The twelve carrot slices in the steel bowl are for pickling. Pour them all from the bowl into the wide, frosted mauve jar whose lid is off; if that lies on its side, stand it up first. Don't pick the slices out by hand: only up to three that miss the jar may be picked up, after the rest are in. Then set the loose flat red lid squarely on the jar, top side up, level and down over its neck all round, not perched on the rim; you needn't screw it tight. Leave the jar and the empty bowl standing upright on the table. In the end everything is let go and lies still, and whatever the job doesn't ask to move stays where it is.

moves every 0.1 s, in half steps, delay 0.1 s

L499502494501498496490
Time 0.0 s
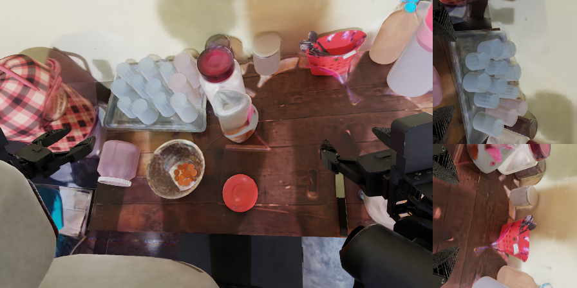C565 R540636304486561578598501518092e518624188 L372632320529556577594499466092e374624201

L501504490503496493490
L501508476506492485482
L501510465509490480486
L495518452511484474482e520452386
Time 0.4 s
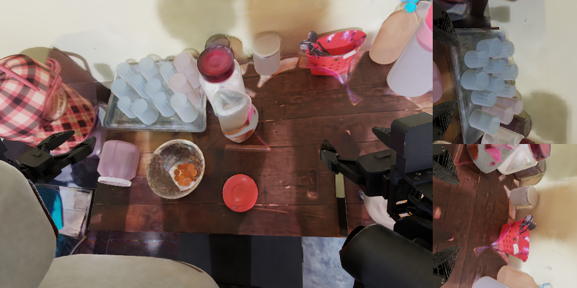C565 R540636304486561578598501518092e518624188 L374632317531549581595492468075e379621192

L486522443510480472487
L481528434508478471482e471396355
L480534430506480469488e478390374
L489538433506484471482
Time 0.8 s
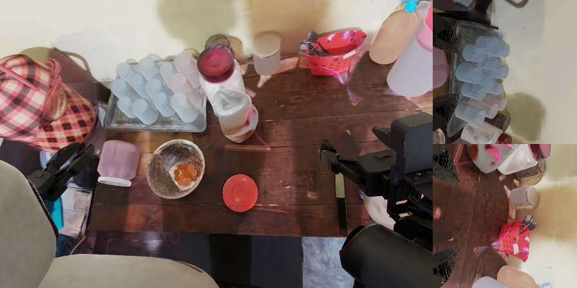C565 R540636304486561578598501518092e518624188 L372634307529533590594474479056e379607170

L497536438508484471488
L502532439508482469483e496424446
L502532439508484469489e492434459
L510538442508486469493
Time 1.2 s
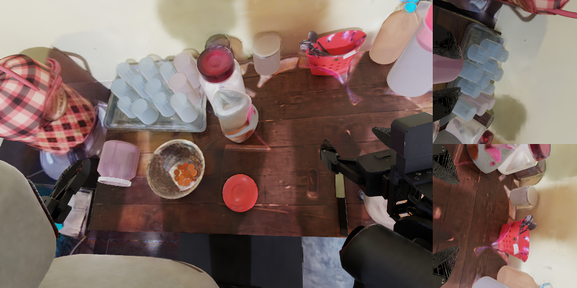C565 R540636304486561578598501518092e518624188 L371637296524519595589457487038e379593158

L516540445510484468500
L526546452510484468500e507488493
L535552459508488473500e500500500
L534544471505492479500
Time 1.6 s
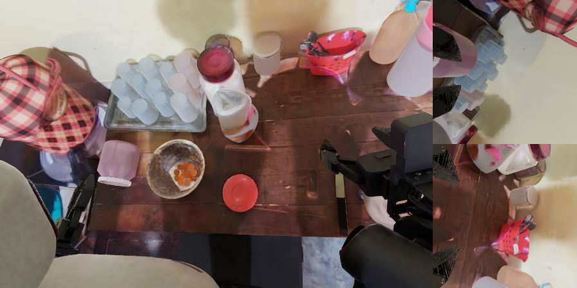C565 R540636304486561578598501518092e518624188 L375645287516507598580440491036e381589156

L530534482504494485500
L523524489504492487500e497512507
L521524489505494489500e485510508
L521522491503498492500
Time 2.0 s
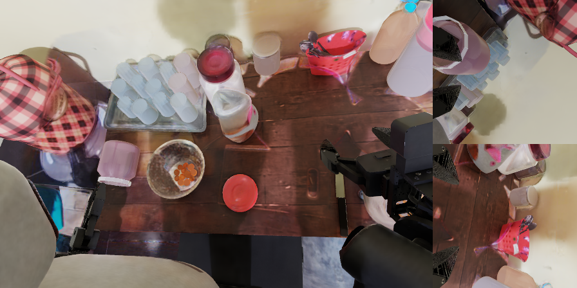C565 R540636304486561578598501518092e518624188 L379650284512503599575434493036e381591157

L517516494501498492500
L512510496501498494500e479506507
L510508497503498495500e467506511
L512512496501500496500
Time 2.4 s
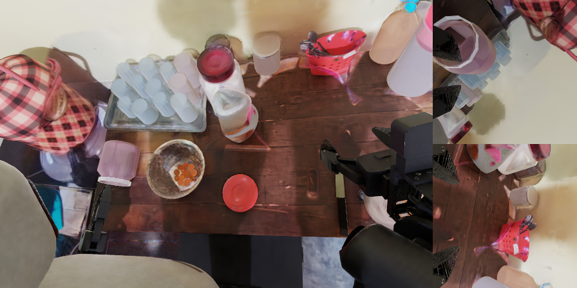C565 R540636304486561578598501518092e518624188 L381652283510501599572431493036e380592158

L512512496501498496500
L510508497501498496500e475508512
L508506497e462506514
L510506499
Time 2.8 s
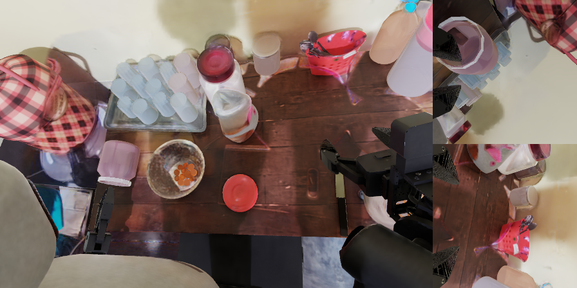C565 R540636304486561578598501518092e518624188 L382654282509500600571430494036e376594159

L506502499
hold
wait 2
L499510506
L498520514
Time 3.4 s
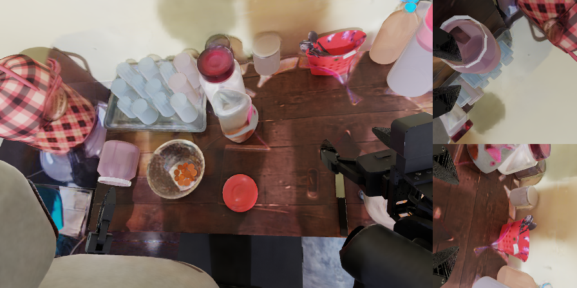C565 R540636304486561578598501518092e518624188 L383655282509500600570429493036e372595161

L502520526e472528530
L503514536e461530536
L509506533
L508502525
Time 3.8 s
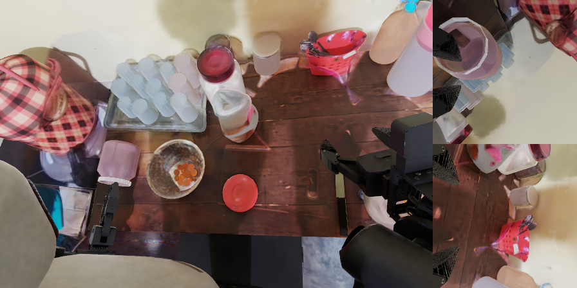C565 R540636304486561578598501518092e518624188 L383658288509500600570429494036e369599165

L504502512500500500463
L505502503500502500463e485504510
L502502500500502500473e485502508
L502500502500500500493
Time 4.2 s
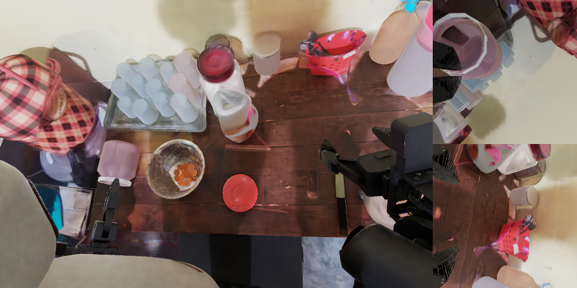C565 R540636304486561578598501518092e518624188 L383658289510500600570429493001e367600167

hold
hold
hold
L502496502496502503499
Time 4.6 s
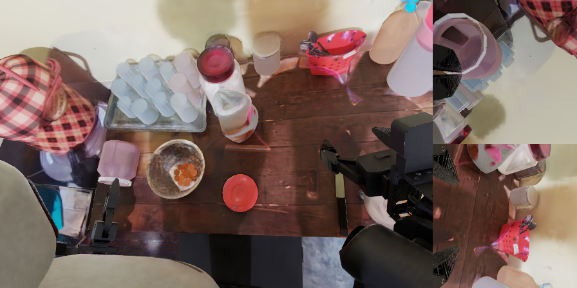C565 R540636304486561578598501518092e518624188 L383658290509500600570429493001e366599167

L502490502494504503499
L504476501485508508499
L507464505480512513499e425440496
L509454505474516516499e409422503
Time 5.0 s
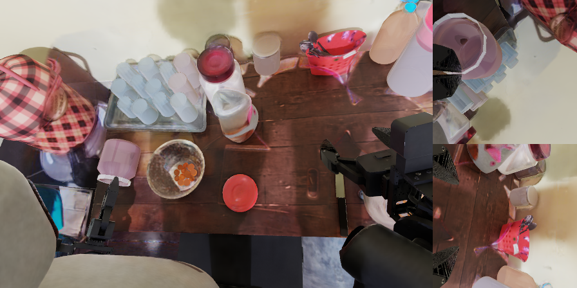C565 R540636304486561578598501518092e518624188 L384655291513511599574432498001e358593166

L511450507472518518499
L511448509473518520499
L512454510473518520499
L512458510472518518499
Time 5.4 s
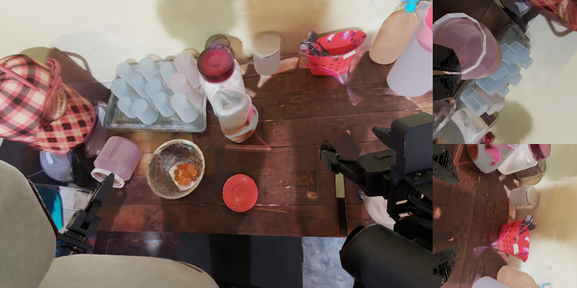C565 R540636304486561578598501518092e518624188 L386648292521535591582443504001e341577171

L511460509472518518499
L511464509472518518499
L512468510473518520499
L512472512475520520499
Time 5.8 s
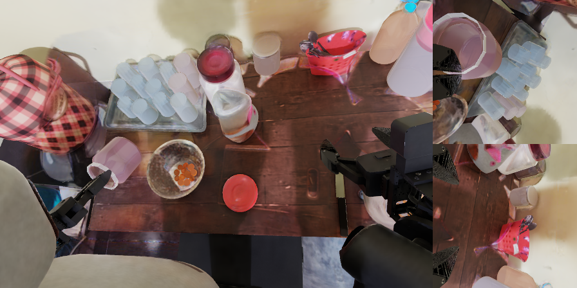C565 R540636304486561578598501518092e518624188 L387643292524558578589455507001e328563182

L512474512475520520499
L508480513475518520499
L508480515475518520499
L506482515475518520499
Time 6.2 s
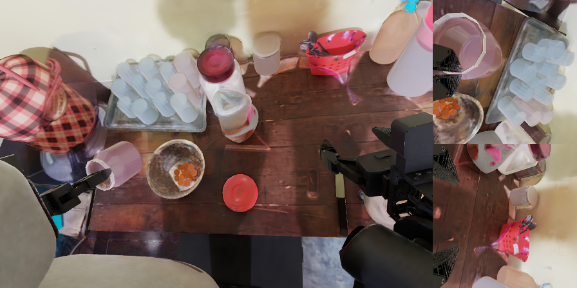C565 R540636304486561578598501518092e518624188 L389642291524578558594468505001e320558197

L507482519476520519499
L505488520476518519499
L503492518476518519499
L504500516474518518499
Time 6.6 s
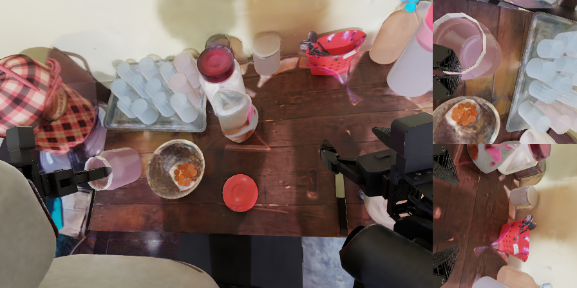C565 R540636304486561578598501518092e518624188 L390641292518591538598481498001e316558219

L504506516472516518499
L504512514473516520499
L503514510472516518499
L505516507474516516499
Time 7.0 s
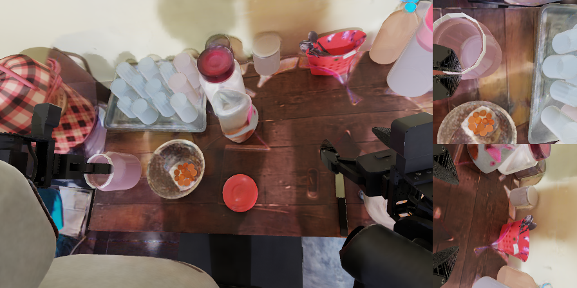C565 R540636304486561578598501518092e518624188 L391644292509598515599493490001e318557241

L503518510476514516499
L503522508482510513499
L503524504489506508499
L500522500494502503499
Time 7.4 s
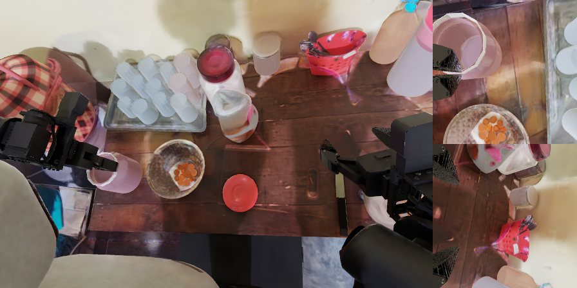C565 R540636304486561578598501518092e518624188 L391647294501600502598500483001e323557255

L500520498
L500514498
L502508498
L502506498498500500533e503494508
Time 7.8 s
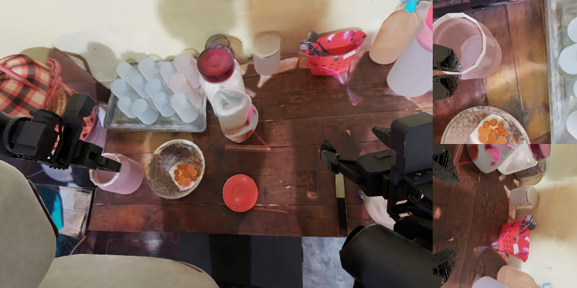C565 R540636304486561578598501518092e518624188 L391650294501600501598500482001e324558257

L502506498498500500533
L500502500500500500527
L500500500500500500510
hold
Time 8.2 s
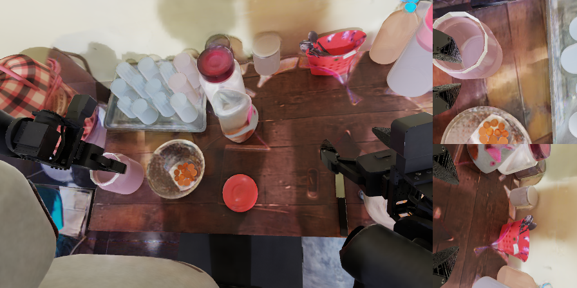C565 R540636304486561578598501518092e518624188 L391650293500600500598500482033e324557258

hold
hold
hold
L500490500
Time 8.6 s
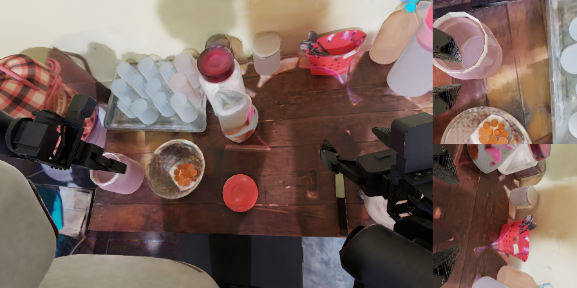C565 R540636304486561578598501518092e518624188 L391650293500600500598500482033e324557258

L500480500
L500464502
L501450504
L501456504
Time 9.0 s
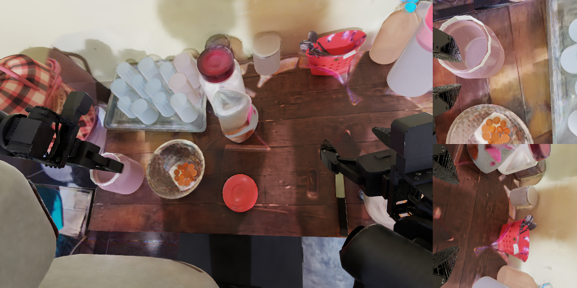C565 R540636304486561578598501518092e518624188 L391644292500600499598500482033e324556257

L499466504
L498482502
L499494504
hold
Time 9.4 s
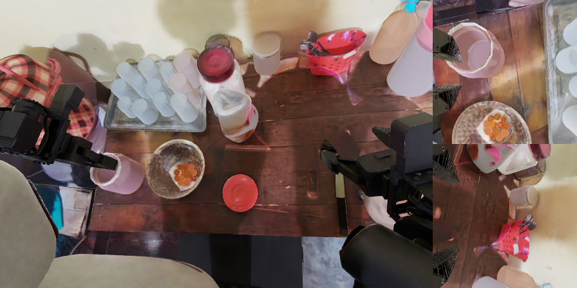C565 R540636304486561578598501518092e518624188 L391640293500600500598500482033e323555256

hold
L503498504502504498500
L507496507503506495500
L516492514507512489506
L523490519510520484506
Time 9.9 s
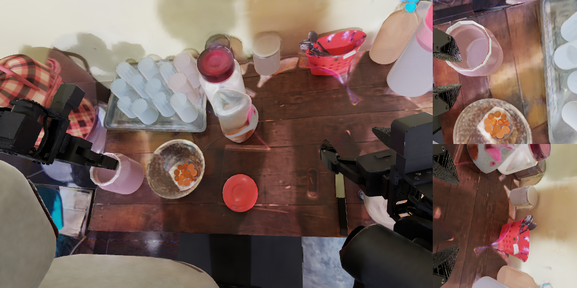C565 R540636304486561578598501518092e518624188 L393640294505600502597496477034e323554256

L528488526511524480507
L532486530511528478505
L533486532513528478506
L534486529513528478500
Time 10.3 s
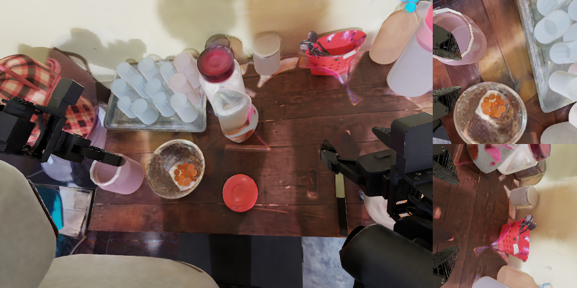C565 R540636304486561578598501518092e518624188 L400637299521597507589484457042e323554256

L534490527511528478500
L534494527511528478500
L536502527513530478500
L536510523513530478500
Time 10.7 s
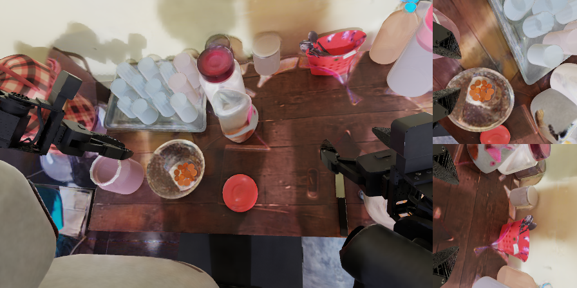C565 R540636304486561578598501518092e518624188 L408636305539592509574475438044e324554257

L537520519511530478500
L537524521509528479500
L535524517509526480500
L529522516508522483500
